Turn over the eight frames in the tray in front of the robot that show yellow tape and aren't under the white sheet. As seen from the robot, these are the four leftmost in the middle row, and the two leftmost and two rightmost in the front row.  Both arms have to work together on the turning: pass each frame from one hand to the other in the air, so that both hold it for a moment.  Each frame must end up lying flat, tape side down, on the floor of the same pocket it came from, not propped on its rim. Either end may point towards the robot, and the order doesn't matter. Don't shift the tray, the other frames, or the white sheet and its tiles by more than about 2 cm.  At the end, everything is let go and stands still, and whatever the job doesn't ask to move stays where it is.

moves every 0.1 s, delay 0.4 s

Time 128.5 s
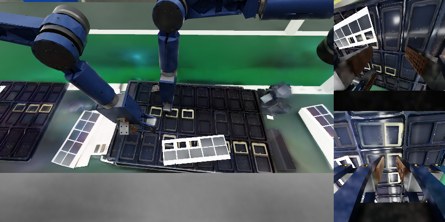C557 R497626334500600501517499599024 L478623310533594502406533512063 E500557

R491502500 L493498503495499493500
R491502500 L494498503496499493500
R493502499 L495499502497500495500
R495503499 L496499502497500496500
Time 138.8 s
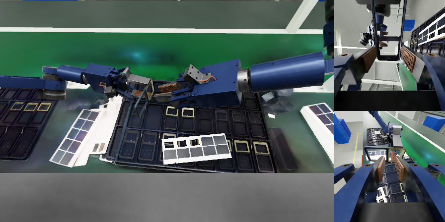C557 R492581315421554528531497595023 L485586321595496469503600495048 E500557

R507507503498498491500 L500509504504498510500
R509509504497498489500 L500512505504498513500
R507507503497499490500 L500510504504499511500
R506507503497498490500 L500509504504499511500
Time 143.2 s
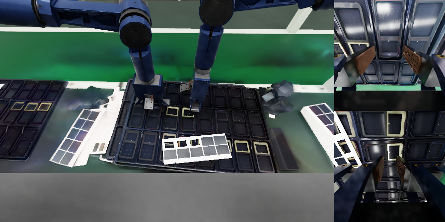C557 R518622329500600500513500599025 L484630335505599512401504513057 E500557

R489502499 L494491501496499490500
R490502499 L494493501495499491500
R488502500 L493492500495500490500
R489502500 L492493500496500490500
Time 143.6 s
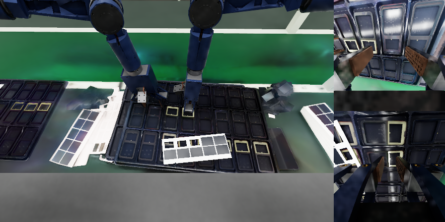C557 R514623329500600500513500599025 L484624335522597505403522513063 E500557

R490503499 L493494500496500491500
R491503500 L493495500496499492500
R492503500 L493496500496499493500
R492502500 L493497500496500493500
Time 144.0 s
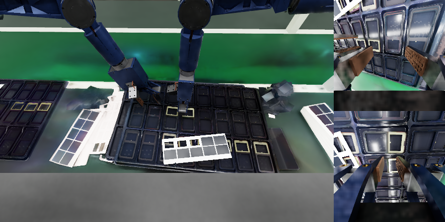C557 R509624329500600500513500599025 L481620335537593498408537511063 E500557

R495501499 L496498500498500496500
R496503499 L497499500498500497500
R495504500 L497499500498500495500
R496504500 L496500500498499495500
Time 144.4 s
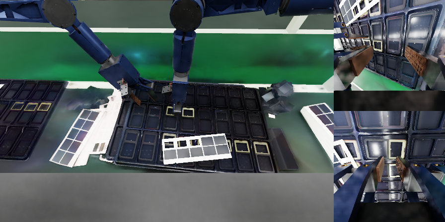C557 R505625329500600500513500599025 L479618334549587492413549509063 E500557

R496503500 L497499499498500495500
R496503500 L497499500498500496500
R497503500 L497500500498500497500
R497502499 L498500500498500497500
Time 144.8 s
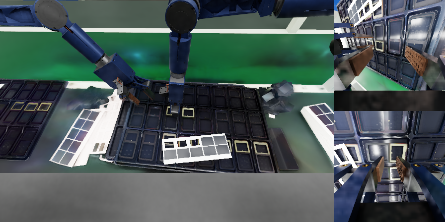C557 R503626329500600500513500599025 L478617334555583490417555507063 E500557

R497502499 L498500500
R498502500
R499503500
R499503500 L499500500
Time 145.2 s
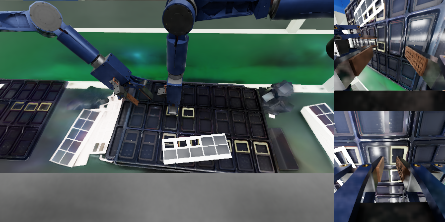C557 R502627329500600500513500599025 L477616334559579487421561506063 E500557

R499503500
R499503500
R499502500
R499502500 L499500500
